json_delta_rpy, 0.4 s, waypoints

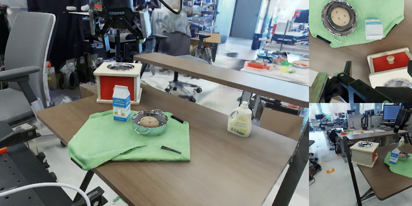R 587 114 200, 17 7 -98, -50 86 -2, 89. Camera 245 -346 311, 65 64 -41, 71 -70 4

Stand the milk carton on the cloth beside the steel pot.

{"arm": {"position": {"x": -6.3, "y": 0.5, "z": -0.1}, "rotation": {"roll": 1.1, "pitch": 1.2, "yaw": 1.0}}}
